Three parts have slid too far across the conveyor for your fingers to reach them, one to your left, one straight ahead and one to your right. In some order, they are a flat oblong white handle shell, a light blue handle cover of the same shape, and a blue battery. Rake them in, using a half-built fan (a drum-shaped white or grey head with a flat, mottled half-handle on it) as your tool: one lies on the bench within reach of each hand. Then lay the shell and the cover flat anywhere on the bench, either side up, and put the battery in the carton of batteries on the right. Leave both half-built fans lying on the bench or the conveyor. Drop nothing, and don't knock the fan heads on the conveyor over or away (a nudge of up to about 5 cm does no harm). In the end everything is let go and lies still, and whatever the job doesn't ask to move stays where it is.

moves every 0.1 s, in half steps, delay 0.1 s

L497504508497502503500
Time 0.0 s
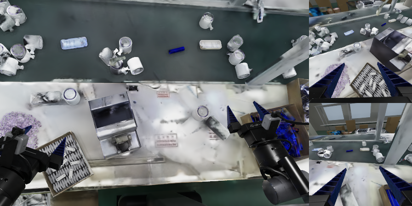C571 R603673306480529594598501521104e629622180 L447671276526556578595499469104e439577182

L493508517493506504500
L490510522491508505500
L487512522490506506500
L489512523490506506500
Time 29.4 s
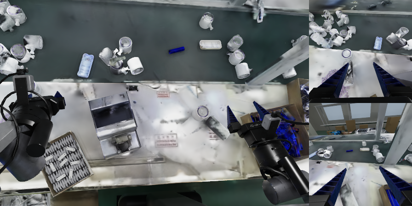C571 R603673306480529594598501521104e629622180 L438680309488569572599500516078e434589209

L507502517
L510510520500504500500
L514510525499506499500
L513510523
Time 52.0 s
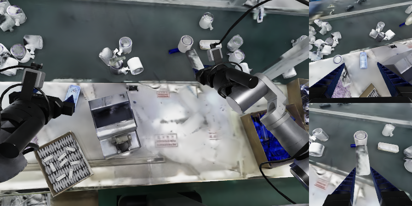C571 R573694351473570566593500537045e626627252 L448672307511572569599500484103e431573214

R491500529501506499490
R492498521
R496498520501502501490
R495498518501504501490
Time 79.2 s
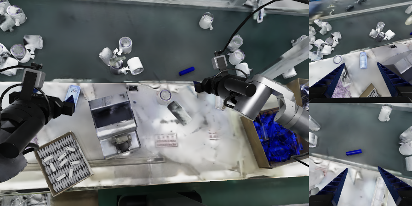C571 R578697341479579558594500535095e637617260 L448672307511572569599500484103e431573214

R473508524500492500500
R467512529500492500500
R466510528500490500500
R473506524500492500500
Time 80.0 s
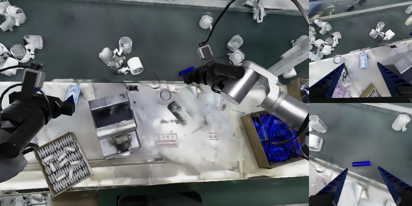C571 R568700349473579555590500544095e626616267 L448672307511572569599500484103e431573214

R487504509500498500500
R487504509499496501500
R487502509
R491500508
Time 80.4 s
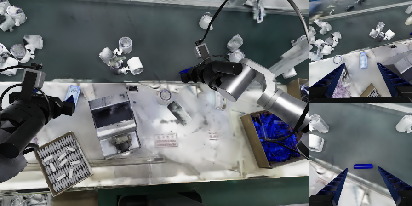C571 R566701351472579554589500546095e623615268 L448672307511572569599500484103e431573214

R491500502
R494500500
R494500500
R494500500
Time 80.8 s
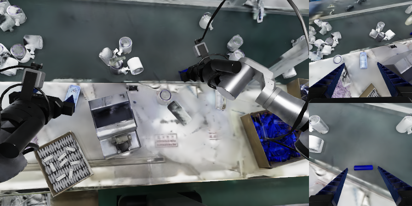C571 R566701351472579554589500546095e622615269 L448672307511572569599500484103e431573214

R497498500
hold
hold
hold
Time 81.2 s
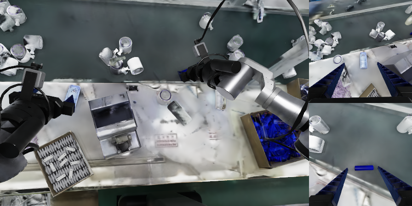C571 R565701351471579554589500546095e621615269 L448672307511572569599500484103e431573214

hold
R503510503
R504520504
R505526503
R504526502
R504522502
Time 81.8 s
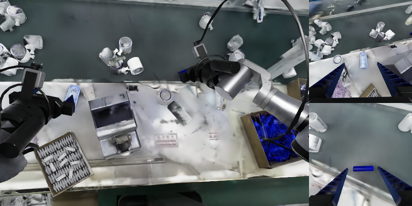C571 R566706352471579554588500547095e619615269 L448672307511572569599500484103e431573214

R503518503
R503514503
R501512501
R500512500
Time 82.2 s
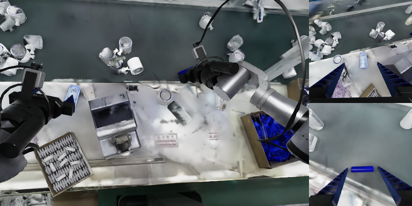C571 R567709353471579554589500546095e616616269 L448672307511572569599500484103e431573214

R499514501
R500512500
R500506500500500500460
R500502500500498500460
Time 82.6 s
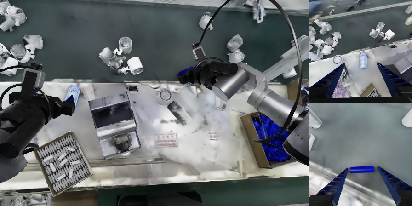C571 R567711353471579554589500546081e614616269 L448672307511572569599500484103e431573214

R497500500500498500460
R500500500500500500460
R500500500500500500460
R500502500500500500460
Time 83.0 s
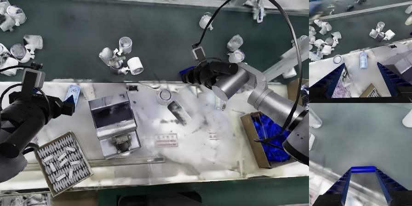C571 R566711353471579554588500547071e614616269 L448672307511572569599500484103e431573214

hold
hold
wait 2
R500486497
R499470496499502499490
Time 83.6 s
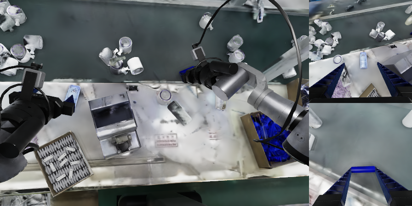C571 R566710352471579554588500547071e616615269 L448672307511572569599500484103e431573214

R509444489496504498490
R514426482494504500490
R531436475496504498490
R538454464496502498490
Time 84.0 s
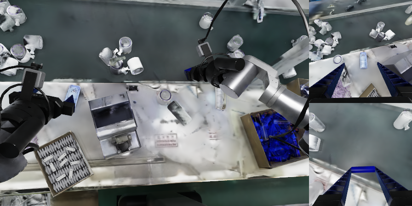C571 R571698349474582552590501543071e627613269 L448672307511572569599500484103e431573214

R542470463496502498490
R543472464496504498490
R548474460
R552474459496502498490
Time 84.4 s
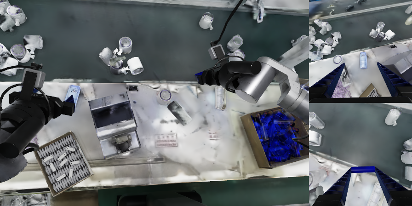C571 R581692341477584550591500541071e639611265 L448672307511572569599500484103e431573214

R530484476
R527482479497502500490
R543478467496504498490
R559476461496506498490
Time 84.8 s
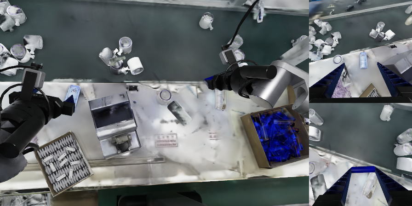C571 R589689334480586547592500539071e648608261 L448672307511572569599500484103e431573214

R530484476e528494478
R534488478497502500490
R549484470496502498490
R564484467496504496490
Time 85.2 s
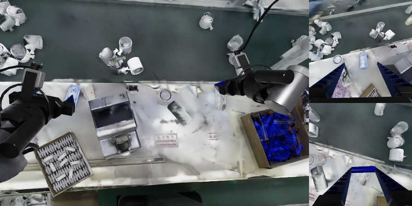C571 R598686328481587545593501537071e656605256 L448672307511572569599500484103e431573214

R560486468496504498490
R563490468496504498490
R565490474496504498490
R536494484
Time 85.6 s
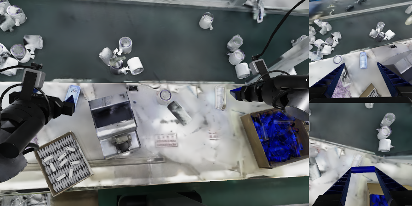C571 R611684321483589542594501534071e664598250 L448672307511572569599500484103e431573214

R538494485499502499490
R551492476496502498490
R568492472495504497490
R538494485e517486477
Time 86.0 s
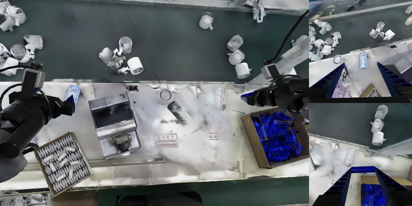C571 R622683317485591540595501532071e669593246 L448672307511572569599500484103e431573214

R539496484499502499490e514486477
R551494476496504498490
R568494472495506497490
R564500473496504498490
